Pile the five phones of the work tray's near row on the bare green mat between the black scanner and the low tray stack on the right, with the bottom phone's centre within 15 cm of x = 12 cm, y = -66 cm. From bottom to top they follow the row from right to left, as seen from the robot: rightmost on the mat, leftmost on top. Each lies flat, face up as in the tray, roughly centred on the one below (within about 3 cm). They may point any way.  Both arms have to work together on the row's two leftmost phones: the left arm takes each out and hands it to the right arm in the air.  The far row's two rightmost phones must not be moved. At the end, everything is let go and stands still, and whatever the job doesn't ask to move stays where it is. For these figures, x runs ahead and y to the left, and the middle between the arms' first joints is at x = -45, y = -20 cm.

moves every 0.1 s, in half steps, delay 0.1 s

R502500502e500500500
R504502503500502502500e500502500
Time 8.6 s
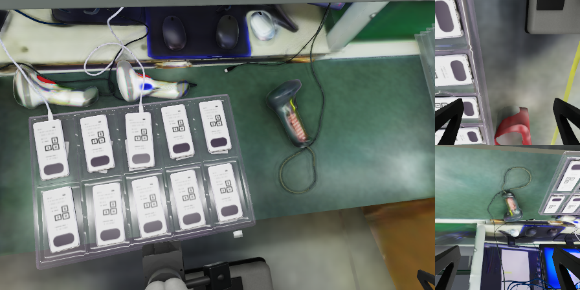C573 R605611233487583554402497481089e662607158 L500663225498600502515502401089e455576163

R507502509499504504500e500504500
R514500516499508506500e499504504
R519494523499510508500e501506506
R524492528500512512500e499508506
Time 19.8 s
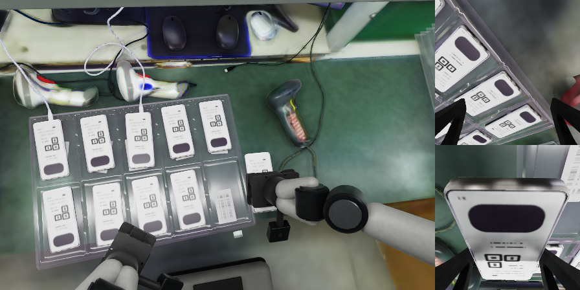C573 R555675275497594534401501488062e624585218 L479667234493599511454506412084e455569157

R571484525502506500490 L449512519503536505500
R571486525502506500490 L451512519503536505500
R573486527504506501490 L449512519503536507500
R574484529504506501490 L457514520503536505500
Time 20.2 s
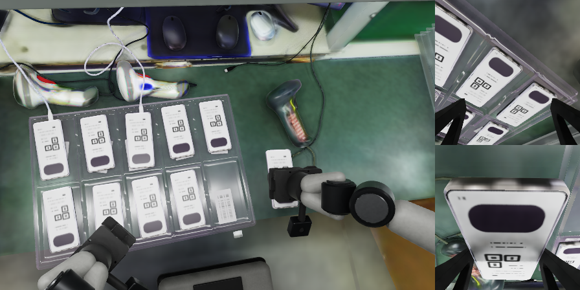C573 R568675277497594533400499493062e630583215 L467669238491598515432506426084e455570158

R578484530502506498490 L457514520503536505495
R578484530502506498490 L455514520503538505495
R574482529504506499490 L455514518501538504500
R574480531506508499490 L455514518501536504500
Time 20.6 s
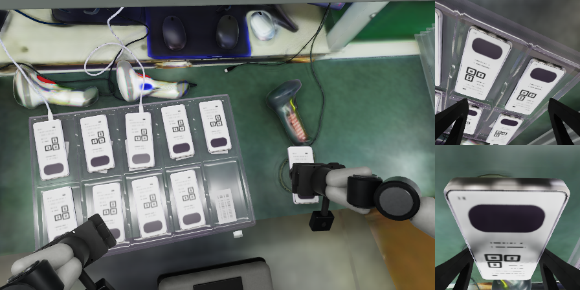C573 R582676280499595532400500497062e635581212 L457671242492598521415504447079e455573162

R574478533504508501490 L457514518501536504500
R576480534504508501490 L457516518501538504500
R578482534504508499490 L457516518501538504500
R575486527502506500490 L459518516501536504500
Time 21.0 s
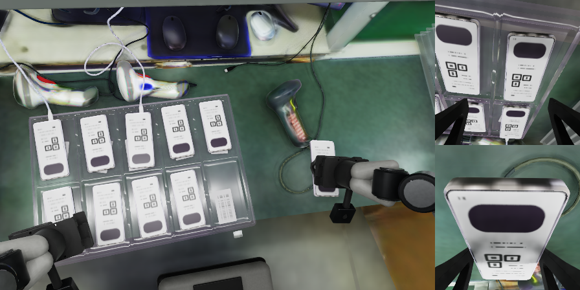C573 R596675284501594533400500502062e638579209 L447672247494597525404501472079e455577166

R573486525502506500490 L479514507500520502500
R575486525504508501490 L498510500500506500500
R574494521502508500490 L504506499
R574496521500508500490 L504504499
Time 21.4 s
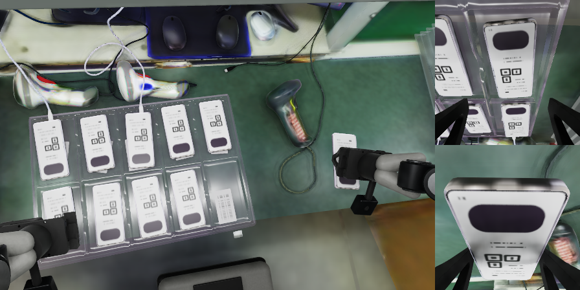C573 R610674289502594535400500506062e640578208 L443673248495596526401500483079e455580169

R574504521500506500490 L502504498
R572512521502504500490 L502504498
R560522515
R545528509500502500490
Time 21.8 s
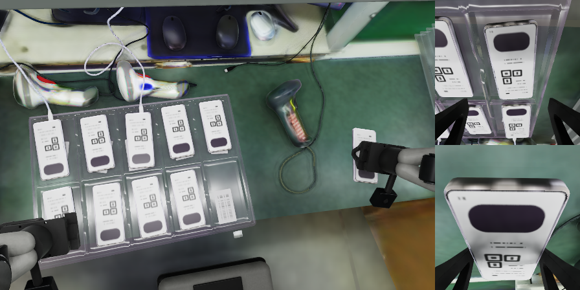C573 R624676293504594535401501510062e640580208 L443674248496596526401500484079e455580169

R527522510
R509510509
R507508507
R509508509
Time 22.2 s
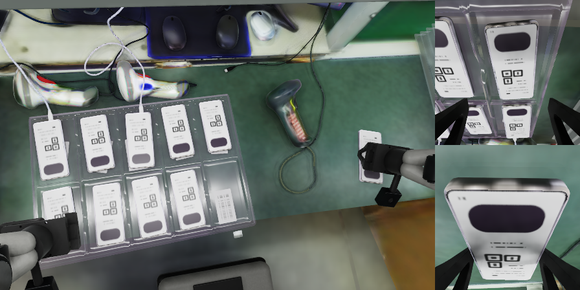C573 R630681293505594535401501511062e639584209 L443674248496596526401500484079e455580169

R513512508
R509510505
R505506505
R503504507500502502490
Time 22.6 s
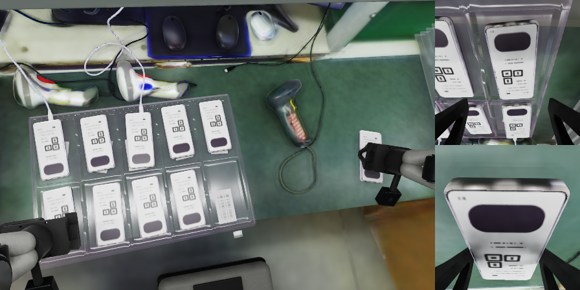C573 R632684294505594535401501511062e639586210 L443674248496596526401500484079e455580169

R505502507
R505502507
R505504505
R503500505
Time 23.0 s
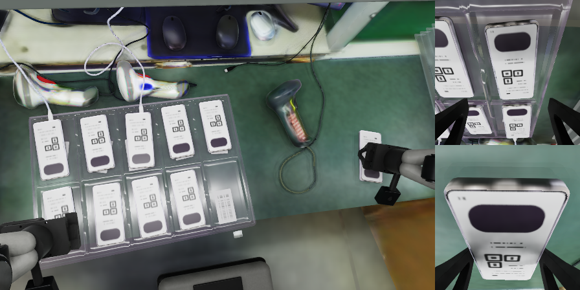C573 R634685294505594534401501512062e638587211 L443674248496596526401500484079e455580169

R499496504
R497494506
R497492506
R499494504
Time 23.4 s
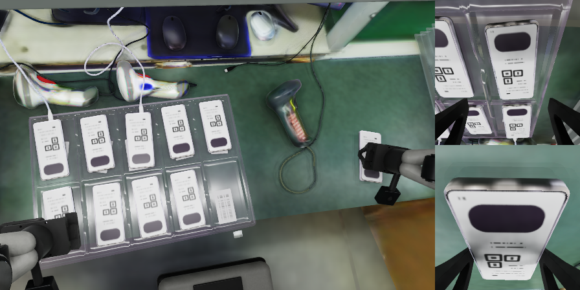C573 R634686295505594534401501512062e638588211 L443674248496596526401500484079e455580169

R500496502
R502496502
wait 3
R502514500500498500490
R502530500
R501542496
R495550493
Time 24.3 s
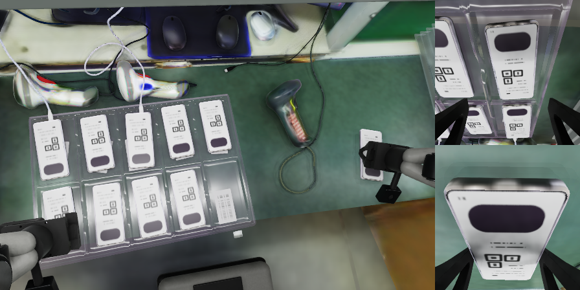C573 R635687295505594535401501511062e637589212 L443674248496596526401500484079e455580169

R494532497
R494514501
R495504503502498500515
R495502503502498500515
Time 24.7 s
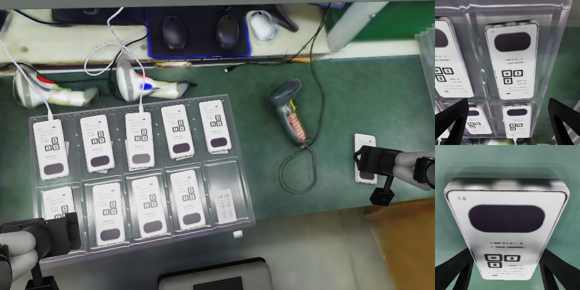C573 R635693295504594534401501510062e636593213 L443674248496596526401500484079e455580169

R498502502502500500514
R498504500
R498504498
R499504496
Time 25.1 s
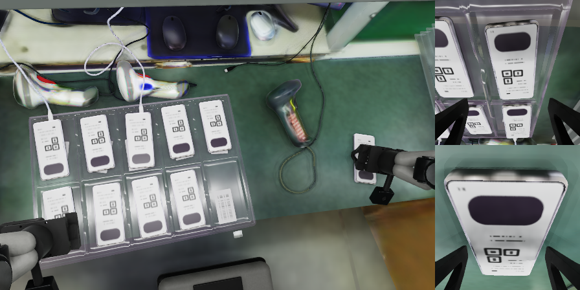C573 R635692295504594535401501510074e636593213 L443674248496596526401500484079e455580169

R501504496
R498482498
R498460498
R496430497
R493398505
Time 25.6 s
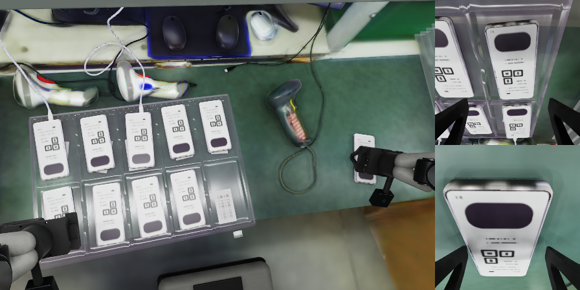C573 R633690293503594534401500510074e637590211 L443674248496596526401500484079e455580169

R475404504502496498500
R462426496
R445460486500494498500
R436476484500494500500
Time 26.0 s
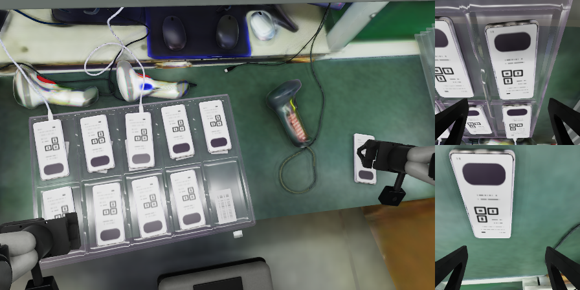C573 R627676293503594534400500509074e640581208 L443674248496596526401500484079e455580169

R435484488502494500500
R435486488502494498500
R433488488502494498500
R431490488502494498500
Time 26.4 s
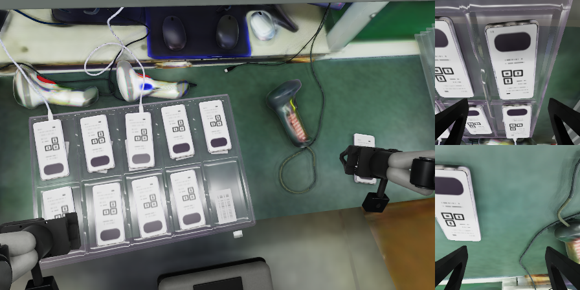C573 R614674289501594534400500505074e640579208 L443674248496596526401500484079e455580169

R427490487502494500500
R421490486500492500500
R423490487500492500500
R425490489502492500500
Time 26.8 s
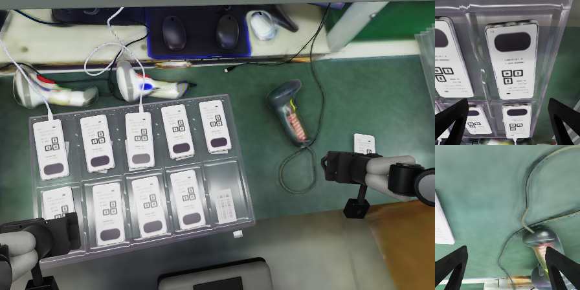C573 R601674286500594534400500501074e639579209 L443674248496596526401500484079e455580169

R425492487502492498500
R425492485502494498500
R421490484502494500500
R423490485500492500500
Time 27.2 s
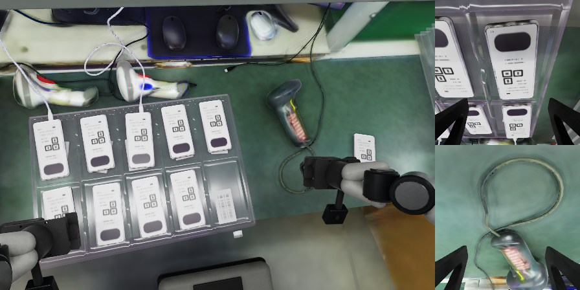C573 R587674283499594534400500498074e636580211 L443674248496596526401500484079e455580169

R425492485500492500500
R423492485502492500500
R422494482502492500500
R422494480500492498500
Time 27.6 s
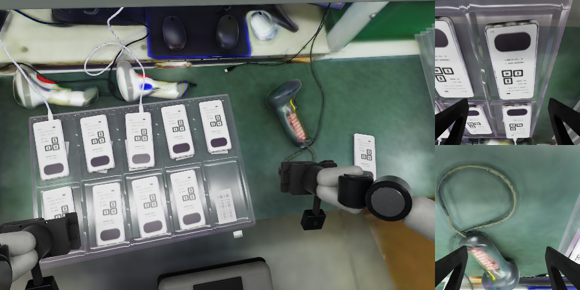C573 R573674280497594535400500493074e631581214 L443674248496596526401500484079e455580169

R424494483500494498500
R422496480500492500500
R422496480500492500500
R424496481500492500500
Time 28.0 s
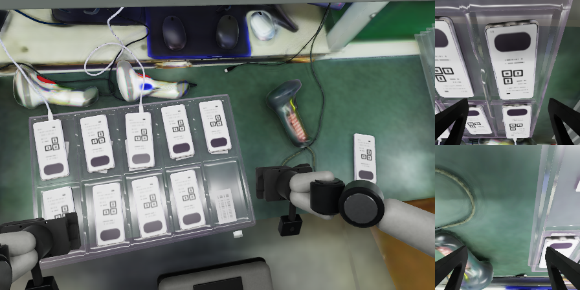C573 R558673277497594535401501489074e626583218 L443674248496596526401500484079e455580169

R424498481500494500500
R426500479500494500500
R424502479498494500500
R428502481498494500500
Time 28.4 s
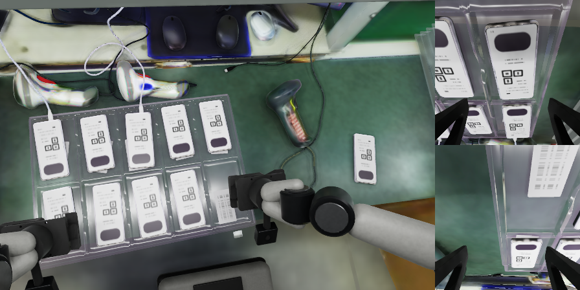C573 R544673273495594535401501484074e618586221 L443674248496596526401500484079e455580169

R428500483500494502500
R426502481
R428508483500496500500
R427512485
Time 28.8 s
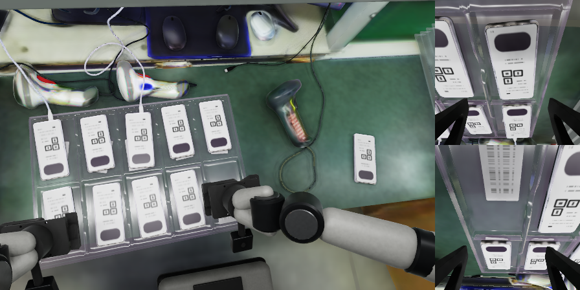C573 R530674269493594534402500480074e610590223 L443674248496596526401500484079e455580169

R435520486500496500500
R447522488
R461522492
R478514497
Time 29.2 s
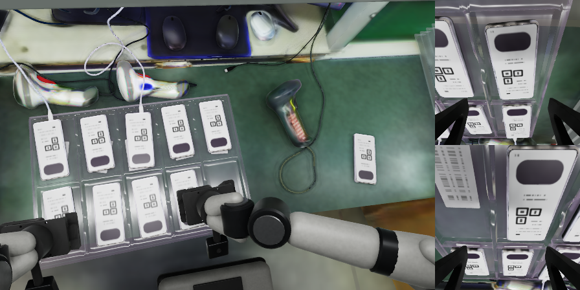C573 R518677266492594533402500478074e601594224 L443674248496596526401500484079e455580169

R484514498
R486514500
R486518500
R488514498
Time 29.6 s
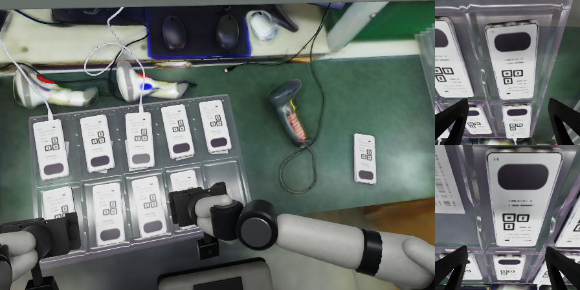C573 R515680266492594533402499478074e598597224 L443674248496596526401500484079e455580169

R490512499
R492510499
R492510499502498498500
R492510501
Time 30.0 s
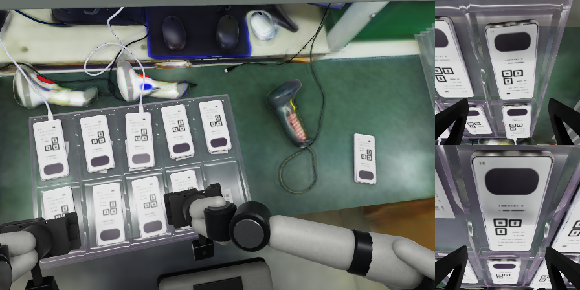C573 R512682265492594534402499478074e595598224 L443674248496596526401500484079e455580169

R492510499
R496508497
R498506498
R502504502
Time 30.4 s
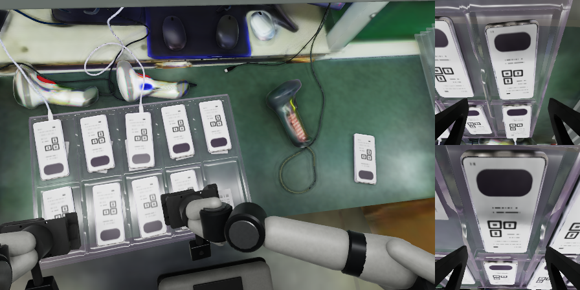C573 R511683265492594534402500478074e594599224 L443674248496596526401500484079e455580169

R502504500
hold
hold
hold
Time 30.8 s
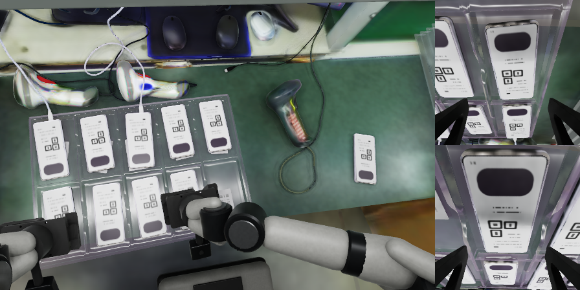C573 R511683265492594534402500478074e594599224 L443674248496596526401500484079e455580169

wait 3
R503510496
R505518495500502500500
R503524494
R500522498
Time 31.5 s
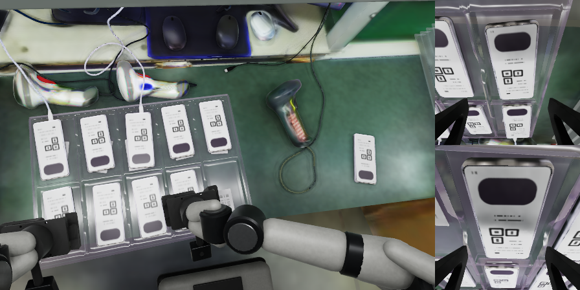C573 R512685265493594535402501478074e594601224 L443674248496596526401500484079e455580169

R498520500
R496520499
R496520499
R496520497
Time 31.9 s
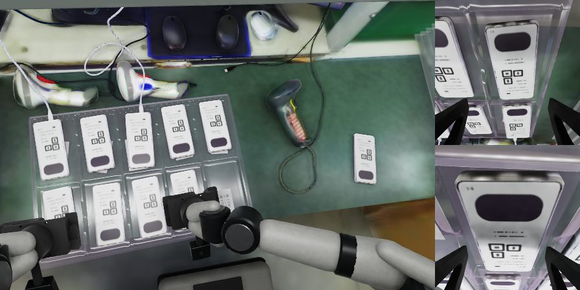C573 R512690265493594535402501479074e593603223 L443674248496596526401500484079e455580169

R498514498
R498508500
R498502502500500502460
R496498501500500502460
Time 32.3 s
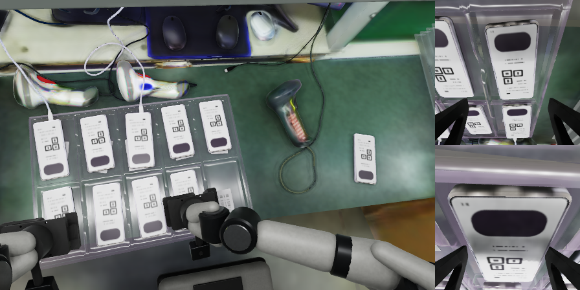C573 R512692264493594534402501479068e592604223 L443674248496596526401500484079e455580169

R498498500500500502460
R498498500500500502460
R498498500500500502460
hold
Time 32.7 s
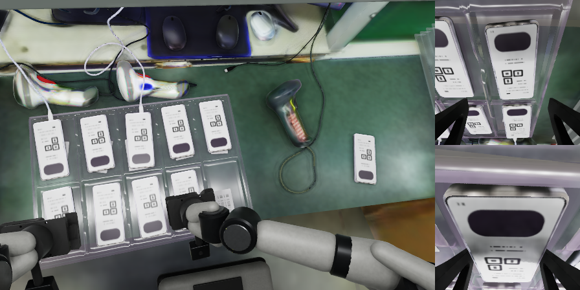C573 R512692264493594534402501478062e592604223 L443674248496596526401500484079e455580169

R497476506
R496454512
R506426511
R513400520
R535414523502504498490
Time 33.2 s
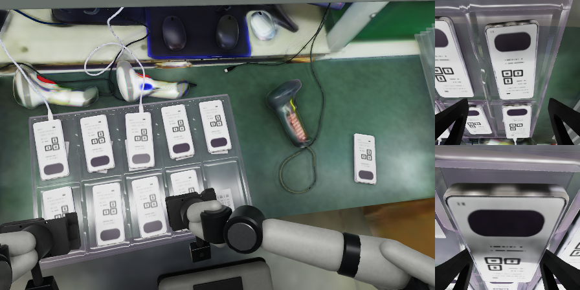C573 R512685264492594533402499478062e595601224 L443674248496596526401500484079e455580169

R555436524503506496490
R573464525503506496490
R577474528502506498490
R577484526502508498490
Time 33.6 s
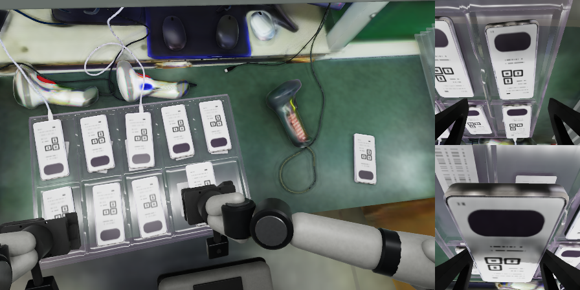C573 R522676267494594534402500482062e604593224 L443674248496596526401500484079e455580169

R573486523502506498490
R572488521500504500490
R574490521500506500490
R576490521502506498490
